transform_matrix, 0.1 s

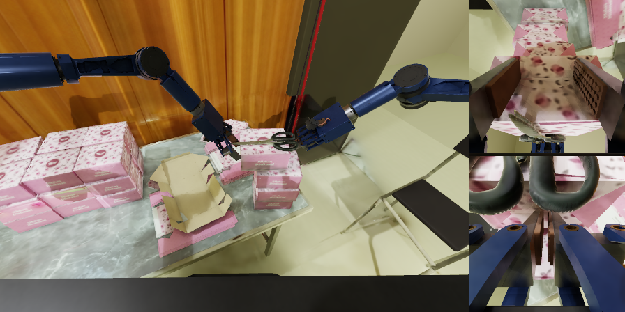R 472 -176 271, 1 72 -70, 100 -1 1, 4. L 467 -11 265, 0 -56 -83, 100 1 -1, 50. Base. Camera 19 0 720, 68 0 -73, -1 -100 0
right matrix: -0.002 1.000 0.013 0.472 0.698 -0.007 0.716 -0.176 0.716 0.010 -0.698 0.271; gripper: 0.004
left matrix: -0.009 1.000 -0.002 0.467 0.830 0.006 -0.557 -0.011 -0.557 -0.007 -0.830 0.265; gripper: 0.050
base: 0.000 0.000 0.000

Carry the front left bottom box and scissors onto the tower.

right matrix: -0.002 1.000 0.011 0.471 0.698 -0.007 0.716 -0.175 0.716 0.009 -0.698 0.271
left matrix: -0.009 1.000 -0.002 0.467 0.830 0.006 -0.558 -0.011 -0.558 -0.007 -0.830 0.265
base: 0.002 -0.010 -0.014
